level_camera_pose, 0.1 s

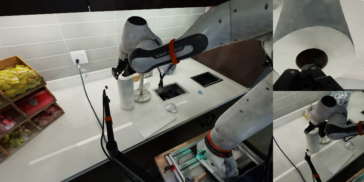R -96 390 588, -31 91 29, -74 -4 -67, 59. Camera 680, 0 65 76, 100 0 0
R476597397469591529426496433059

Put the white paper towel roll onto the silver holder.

R476600398471591531426499432060
